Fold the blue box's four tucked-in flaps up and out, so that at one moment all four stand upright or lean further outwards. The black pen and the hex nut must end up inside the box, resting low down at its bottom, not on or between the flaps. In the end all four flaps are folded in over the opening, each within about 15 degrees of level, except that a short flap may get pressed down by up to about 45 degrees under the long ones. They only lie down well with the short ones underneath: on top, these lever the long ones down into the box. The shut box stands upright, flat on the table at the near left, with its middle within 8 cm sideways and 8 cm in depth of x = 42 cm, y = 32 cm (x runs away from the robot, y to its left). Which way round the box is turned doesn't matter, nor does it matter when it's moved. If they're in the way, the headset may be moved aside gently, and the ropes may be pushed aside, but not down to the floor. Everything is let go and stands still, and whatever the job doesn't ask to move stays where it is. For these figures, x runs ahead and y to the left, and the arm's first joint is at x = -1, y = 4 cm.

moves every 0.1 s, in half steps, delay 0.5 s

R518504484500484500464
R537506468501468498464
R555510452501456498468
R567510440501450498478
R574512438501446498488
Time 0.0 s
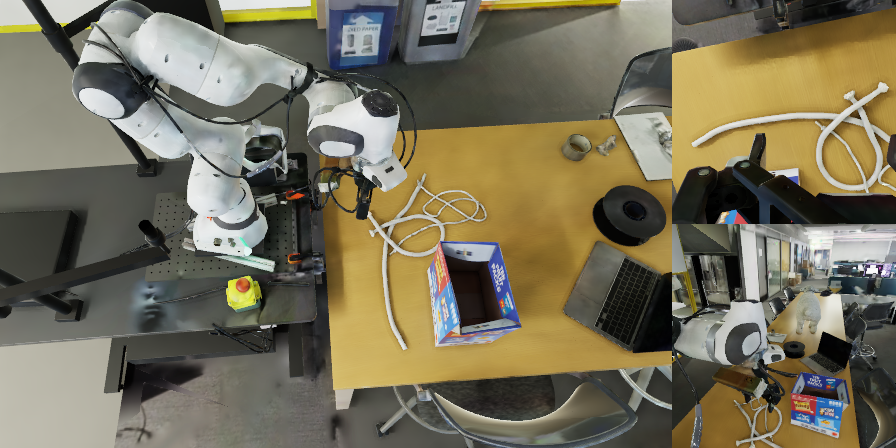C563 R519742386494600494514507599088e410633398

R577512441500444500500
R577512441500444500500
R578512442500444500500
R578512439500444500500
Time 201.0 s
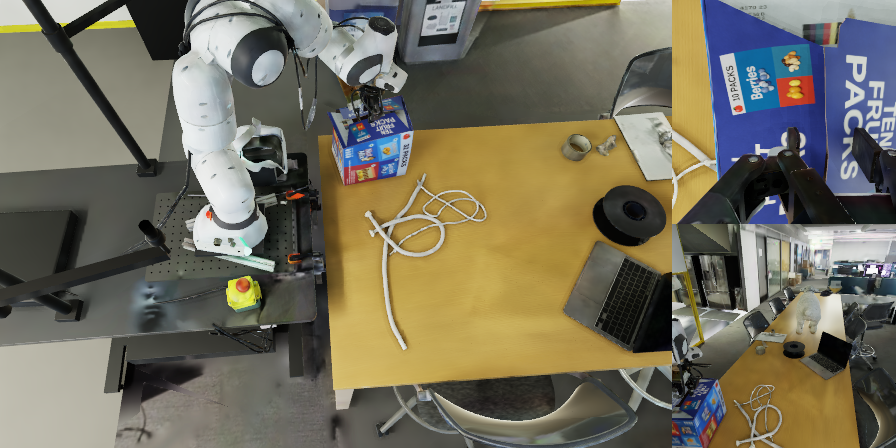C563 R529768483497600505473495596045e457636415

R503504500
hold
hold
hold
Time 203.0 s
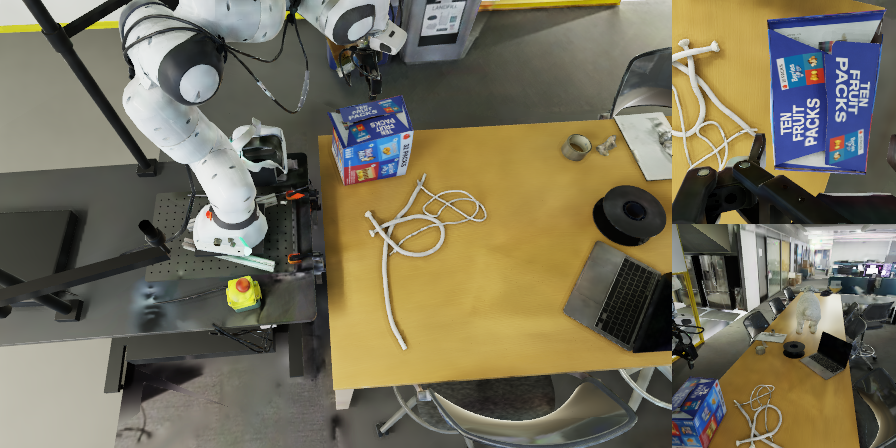C563 R525728472503600501476500597088e432630399

R497490500
R500490500
R499494502
R499496502
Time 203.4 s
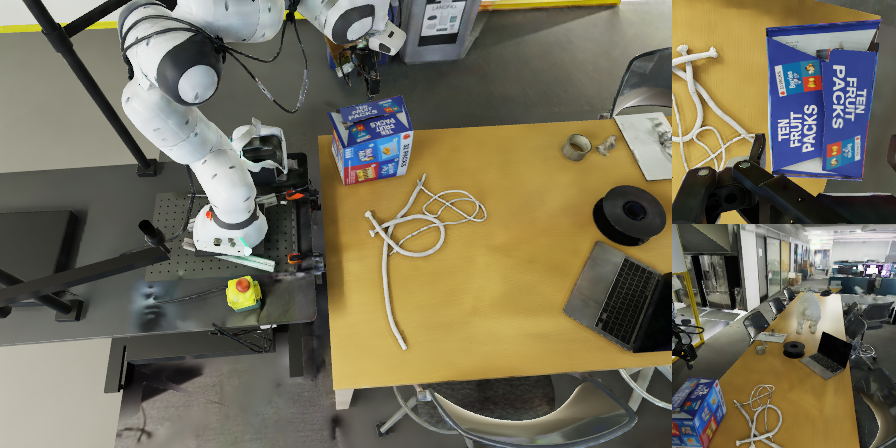C563 R523729472500600502475498597088e432630399

hold
hold
hold
hold
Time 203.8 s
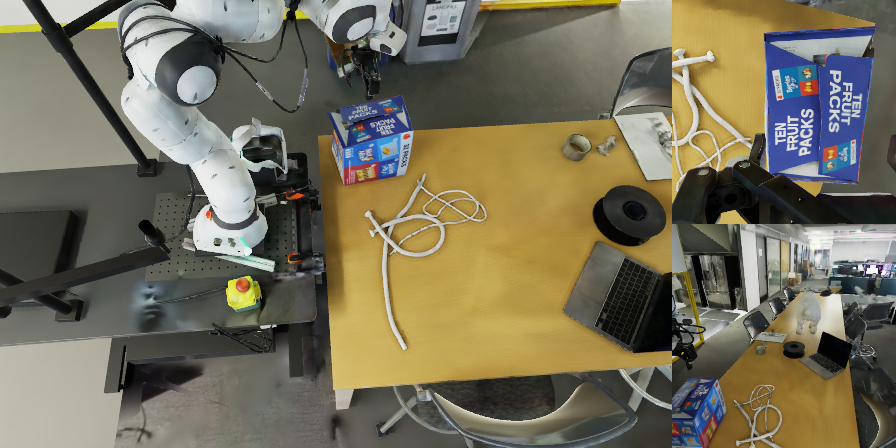C563 R523727472499600503474497596088e431630398

hold
hold
hold
hold
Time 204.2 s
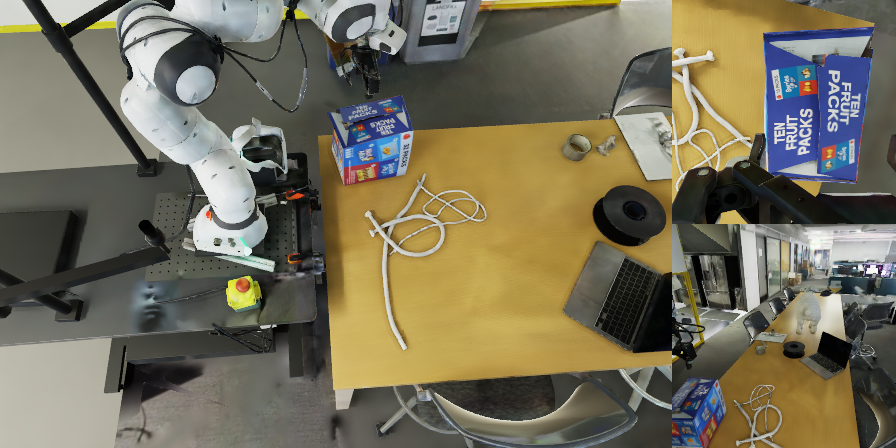C563 R522727472499600503473497596088e431630398

hold
hold
hold
hold
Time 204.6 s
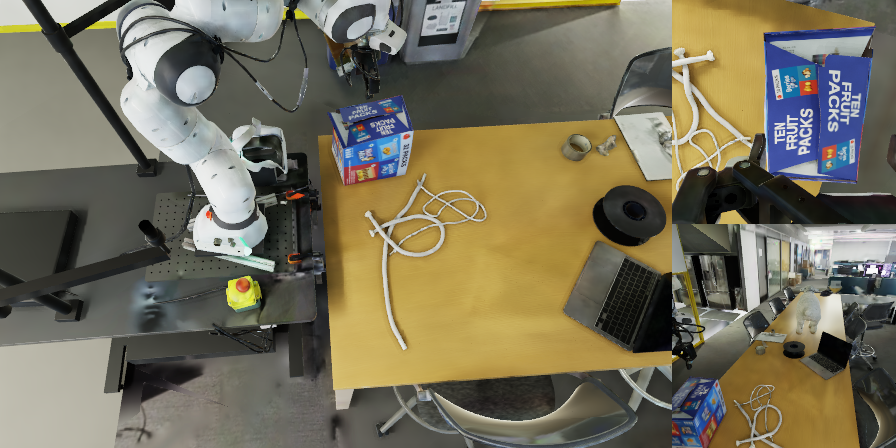C563 R522727472499600503473497596088e431630398

hold
hold
hold
hold
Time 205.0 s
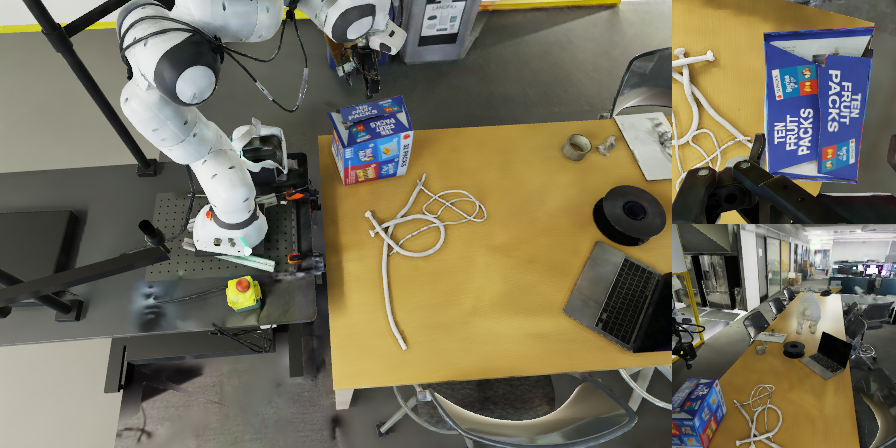C563 R522727472499600503473497596088e431630398

done
